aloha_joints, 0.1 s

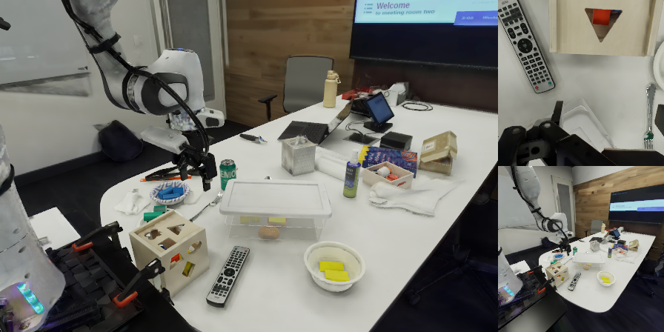R joints 7 7 -3 -151 -2 158 1, 425 33 227, -1 0 -100, -6 100 0, 88. Camera 10 -577 642, 64 63 -45, 69 -72 -2
[0.122, 0.127, -0.050, -2.640, -0.030, 2.758, 0.021, 1.00]

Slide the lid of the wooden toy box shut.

[0.123, 0.117, -0.051, -2.649, -0.032, 2.769, 0.022, 1.00]
